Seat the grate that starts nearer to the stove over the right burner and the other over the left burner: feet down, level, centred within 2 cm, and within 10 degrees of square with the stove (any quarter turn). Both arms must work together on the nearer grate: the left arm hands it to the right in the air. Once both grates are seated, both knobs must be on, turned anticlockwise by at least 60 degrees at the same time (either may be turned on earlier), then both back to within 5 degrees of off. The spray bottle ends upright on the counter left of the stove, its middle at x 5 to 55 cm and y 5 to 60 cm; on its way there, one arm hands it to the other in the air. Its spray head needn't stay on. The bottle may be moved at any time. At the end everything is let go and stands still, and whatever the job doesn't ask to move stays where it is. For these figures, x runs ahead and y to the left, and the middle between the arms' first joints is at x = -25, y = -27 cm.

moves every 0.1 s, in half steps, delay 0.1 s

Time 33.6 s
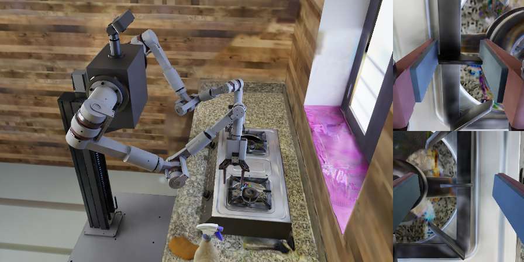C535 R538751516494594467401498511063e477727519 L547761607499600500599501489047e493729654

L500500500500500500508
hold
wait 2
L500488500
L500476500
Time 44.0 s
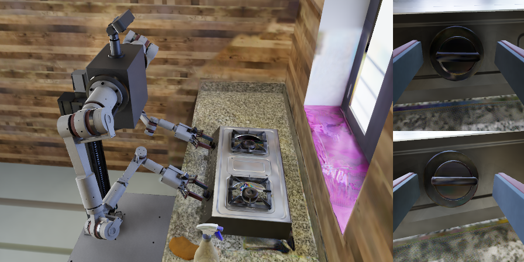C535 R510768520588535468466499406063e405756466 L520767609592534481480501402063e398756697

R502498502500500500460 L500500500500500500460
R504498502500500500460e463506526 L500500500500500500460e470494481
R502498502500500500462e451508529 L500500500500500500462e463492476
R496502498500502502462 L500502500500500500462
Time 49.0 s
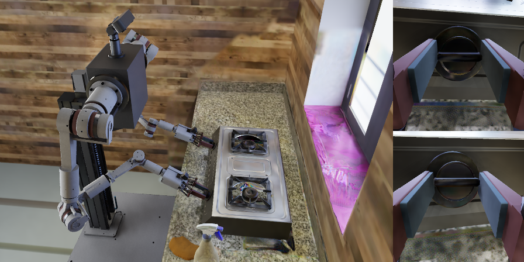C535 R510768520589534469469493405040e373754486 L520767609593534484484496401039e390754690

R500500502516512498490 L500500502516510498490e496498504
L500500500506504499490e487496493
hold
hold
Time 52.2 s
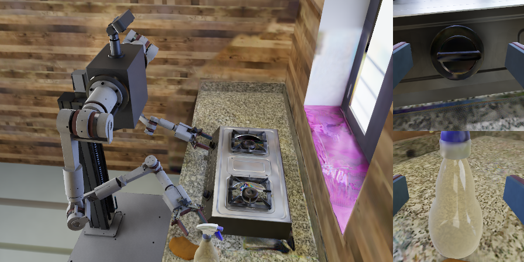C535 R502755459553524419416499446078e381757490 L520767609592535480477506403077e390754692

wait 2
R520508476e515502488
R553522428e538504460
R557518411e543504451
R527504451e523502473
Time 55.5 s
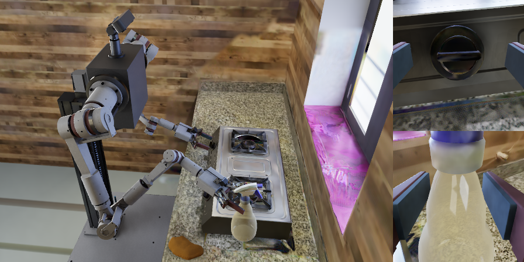C535 R545726461576521439437502422047e416758479 L520767609592535480477506403077e390754692

R528446515495492494490e537490492
R504488502
hold
hold
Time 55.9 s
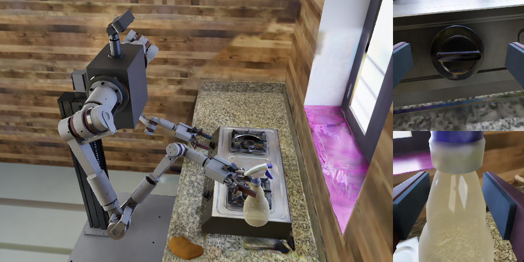C535 R554710466583515447446502416047e428755477 L520767609592535480477506403077e390754692

hold
R519506544502488502490e511500507
R556518663505462508490e539496530
R578520801505434512490e572490557
R547506712505454508490e553492541
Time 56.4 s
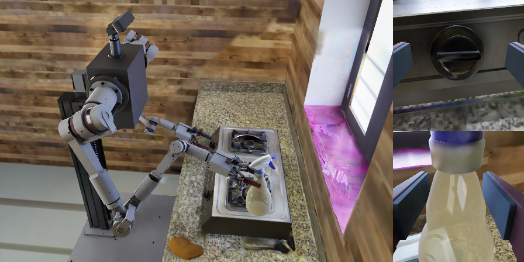C535 R560712480589518457457500410047e431755479 L520767609592535480477506403077e390754692

R522496743501448506490e559486546
R503494848495422509490e579476562
R489492740500448504490e553484545
R474488672496462500490e540484534
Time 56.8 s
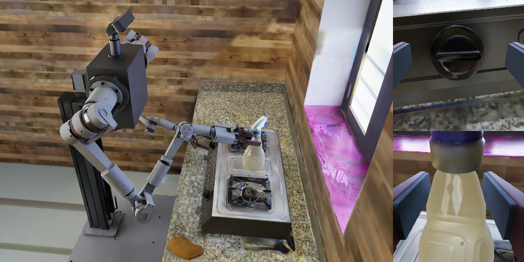C535 R566713550597524508508501400047e446752491 L520767609592535480477506403077e390754692

R469496660494462503490e535484530
R479496589500480502490e520490518
R498498514
hold
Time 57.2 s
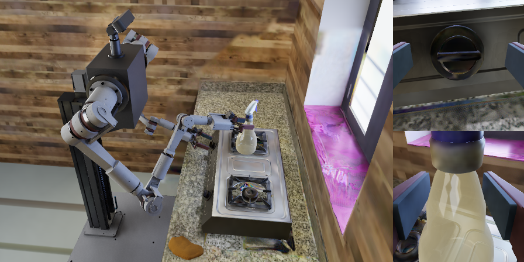C535 R561712573593526525526499404047e451750496 L520767609592535480477506403077e390754692

hold
hold
L508490501501502494500e509502511
L528460501508512477500e537506546
L546424497516528458500e574508591
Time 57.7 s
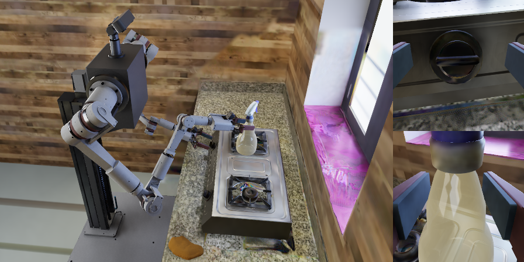C535 R562712573593526525526499404047e451750496 L521765608593531479475507403077e393754695

L549402491522540445500e606500625
L539398488532548438500e628484643
L525412485540552437500e639462648
L513438489544550445500e635444638
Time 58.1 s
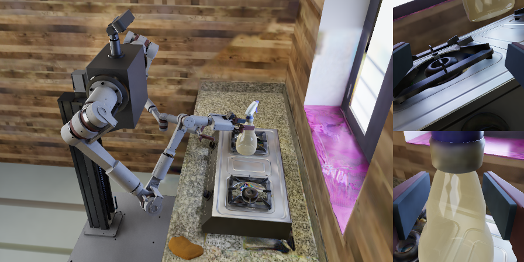C535 R562712573593526525526499404047e451750496 L529745605588500452456538419077e414752719

L506468497545542455500e619432618
L505486508539532468500e590436589
L505496510524520481500e552456553
L503498506509506493500e520482520
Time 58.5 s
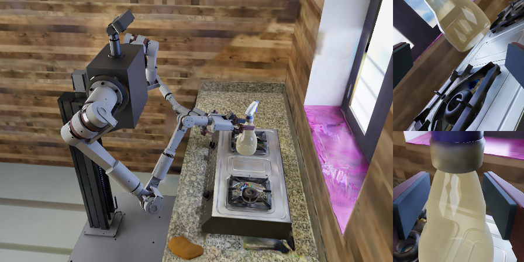C535 R562712573593526525526499404047e451750496 L530738604569494428453571449077e435741741

hold
hold
hold
hold
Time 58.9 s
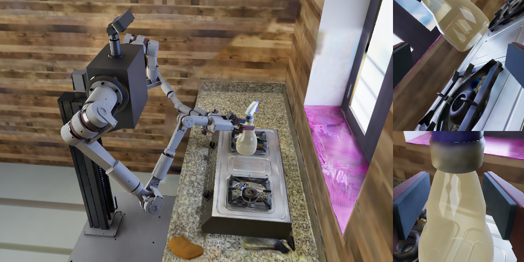C535 R562712573593526525526499404047e451750496 L530739604568495427453574452077e438739743

L506504495500502502500e514496502
L516514484499508508500e532496499
L531522471498514518500e553496492
L548526461499518526500e575492486
L557520454497522532500e595486482
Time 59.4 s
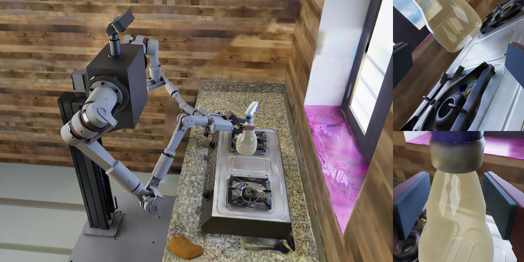C535 R562712573593526525526499404047e451750496 L535742599562501422442567454077e446738742

L563510451496524539500e606476479
L567490453496524541500e616464478
L566468457494526541500e618452477
L565444467494524539500e616438480
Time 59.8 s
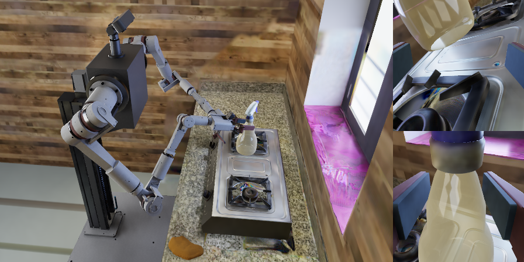C535 R562712573593526525526499404047e451750496 L546744589544515411417544466077e467732738

L553424470493524545500e613430480
L546406479494522537500e598428479
L535400486495520531500e580432481
L525408491495516525500e565438485
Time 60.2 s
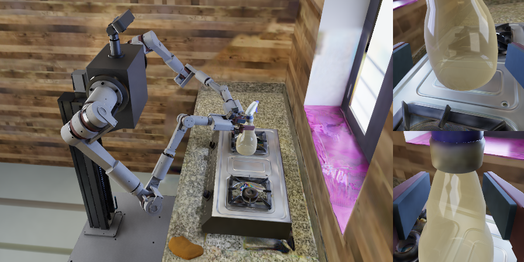C535 R562712573593526525526499404047e451750496 L555731584524521405404517479077e487720735

L517422494496512517500e547450489
L508454497497508510500e527470493
L506480499e510488497
hold
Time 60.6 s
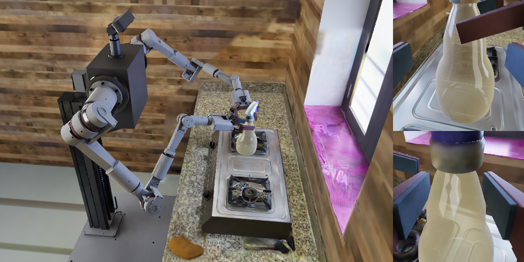C535 R562712573593526525526499404047e451750496 L558715582512520403401502489077e497710732

hold
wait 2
L501514468e512508477
L500540407e527524431
L493542394e529526418
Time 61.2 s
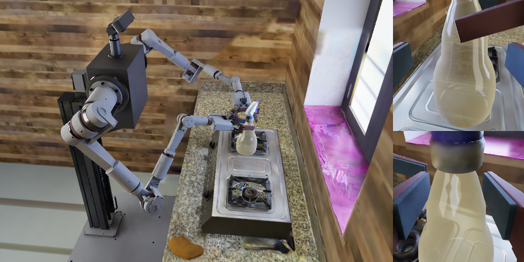C535 R562712573593526525526499404047e451750496 L558717580511520403401501489077e498710730

L492518443e515514456
L495502487
hold
hold
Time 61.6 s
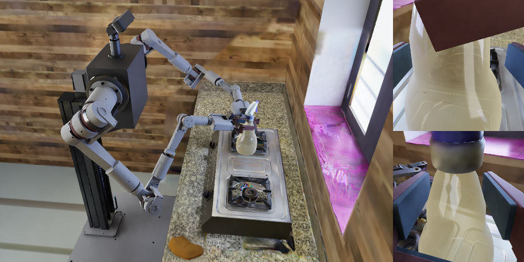C535 R562712573593526525526499404047e451750496 L556722566510520402401501490077e502714720

hold
L500500500500500500460
L500498500500500500460
L500498498500500500460
L500500500500500500460
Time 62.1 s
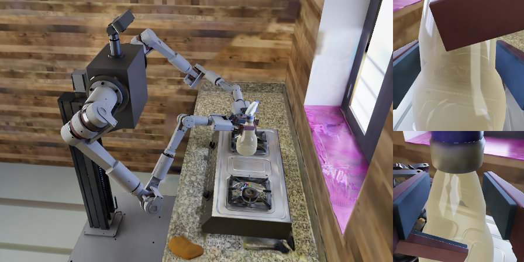C535 R562713573593526525526498404047e451750496 L558722566511520403401501489059e502714720

L500500500500500500460
L500500500500500500460
hold
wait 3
R500498500500500500525
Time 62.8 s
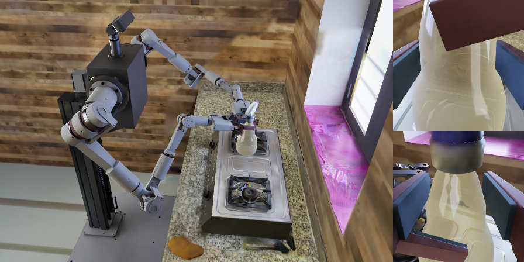C535 R562713573593526525526498404047e451750496 L558722566511520403401501489059e502714720

R500498500500500500525
R500500500500500498522
R500502500500500500507
hold
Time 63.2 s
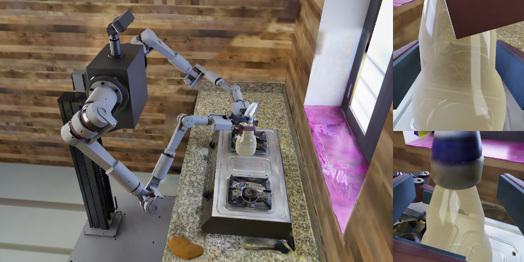C535 R562711573594525525526498404069e451750496 L557723566510521403401501490059e502714720

hold
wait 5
R479494494e492504499
R436480483e475512495
R405474474e463518492
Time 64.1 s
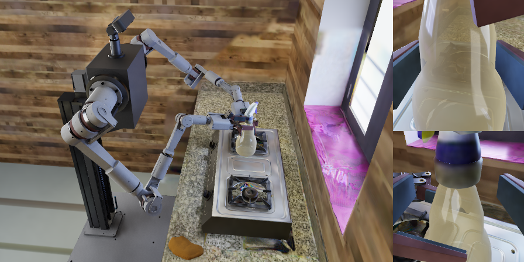C535 R558710572593525525526499404069e450750495 L557723566510521403401501490059e502714720

R419480476e469514491
R465492490e485506496
R494500499
hold
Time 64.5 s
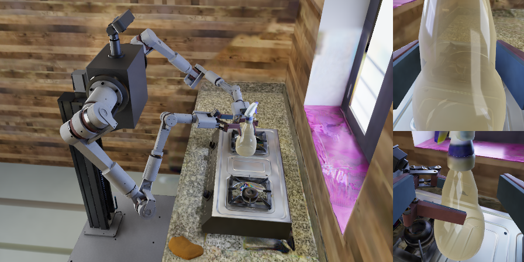C535 R545706569593524526527499404069e446752494 L557723566510521403401501490058e502713721

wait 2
L522500536503498494490e496490521
L572492629512496479490e479470571
L615476733522492463490e458446619
L621452789527490455490e442428639
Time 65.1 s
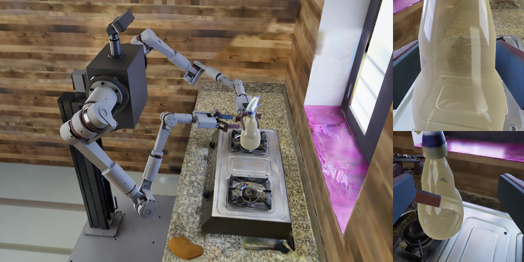C535 R545706569593525526527499404069e446752494 L562722577512523403401509490058e500711726

L587440772528494459490e439424621
L550450684519496472490e456446577
L520476574507498489490e481478530
L503496514
